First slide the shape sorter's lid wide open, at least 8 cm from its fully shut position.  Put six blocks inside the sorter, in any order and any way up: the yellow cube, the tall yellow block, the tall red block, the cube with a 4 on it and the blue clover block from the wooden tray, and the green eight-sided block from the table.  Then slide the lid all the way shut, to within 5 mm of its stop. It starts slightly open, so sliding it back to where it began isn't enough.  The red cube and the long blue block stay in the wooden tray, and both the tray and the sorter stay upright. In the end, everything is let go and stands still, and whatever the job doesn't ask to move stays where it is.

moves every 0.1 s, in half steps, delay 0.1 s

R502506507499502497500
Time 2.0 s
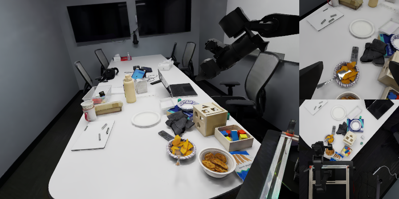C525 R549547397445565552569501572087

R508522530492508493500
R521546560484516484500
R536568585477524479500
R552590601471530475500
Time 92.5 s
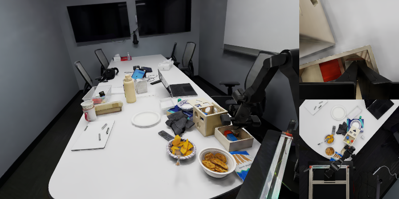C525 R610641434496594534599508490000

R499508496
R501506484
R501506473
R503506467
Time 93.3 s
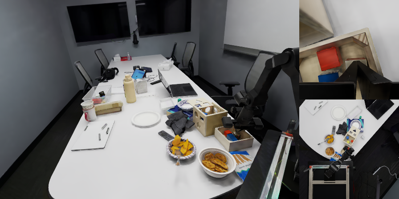C525 R610641429496593535599509490000

R501480492495510502500
R499474496497512503500
R500470500499512502500
R499468502499514504500
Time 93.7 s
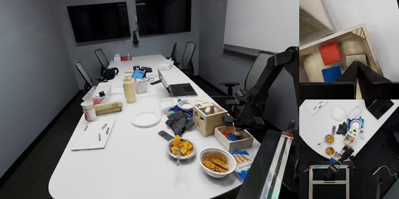C525 R610638428496595532598509484000

R499472497497514503500
R500482500496522505500
R500490500494532506500
R498496499493536508500
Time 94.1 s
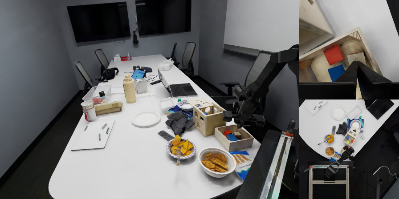C525 R610633428498595530595511471000

R500498500495532507500
R498500499495532507539
R498498499493534508539
R500498500493536508530
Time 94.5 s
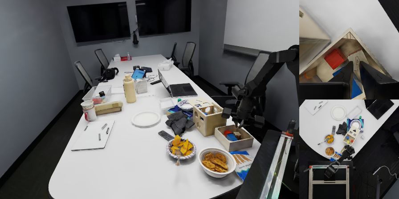C525 R609633428500596527585514449019

R500498500493536508509
R500500500493536508500
R498498499493536508500
R498498499495536509500
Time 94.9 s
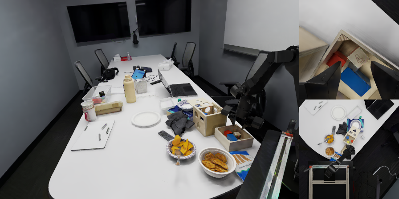C525 R609632427502598521568515428038

R500500500495536507500
R500500500494536506500
R498500499493536508500
R500498500493534508500
